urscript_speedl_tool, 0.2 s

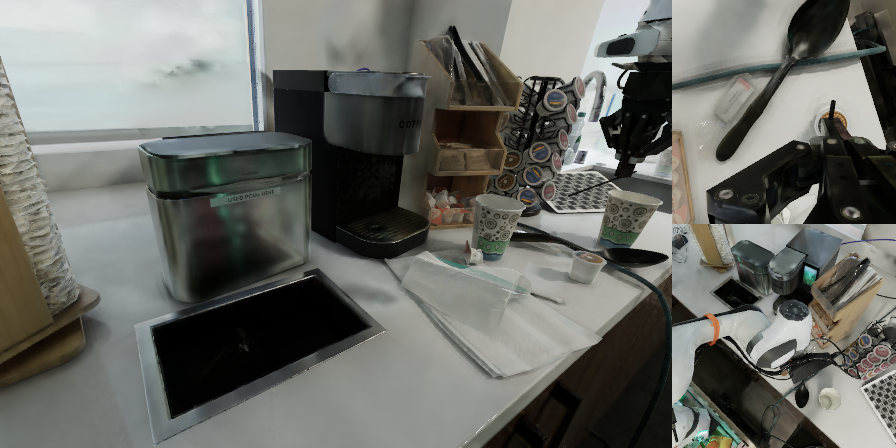R 491 121 536, 7 100 3, 19 2 -98, 2. Camera 315, 2 41 91, 100 -4 0

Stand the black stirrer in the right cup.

speedl(in_tool([0.111, -0.055, -0.014, 0.12, 0.52, -0.27]), a=5)
rq_move(254)
